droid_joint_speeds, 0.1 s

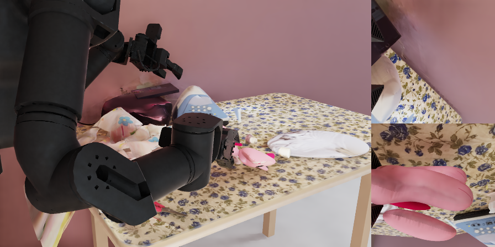R joints 27 -27 -5 -118 62 -15 26, 441 -208 71, 82 37 -45, 42 15 89, 43. L joints -25 6 -1 -109 41 63 55, 634 269 182, 76 34 -55, 41 -91 1, 56. Camera -278 -807 455, 64 70 -32, 74 -68 0

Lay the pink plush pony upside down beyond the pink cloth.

[0.01, 0.00, 0.02, 0.00, 0.02, 0.00, 0.01, 1.00, -0.02, 0.04, -0.04, 0.02, 0.08, -0.04, 0.04, 0.47]
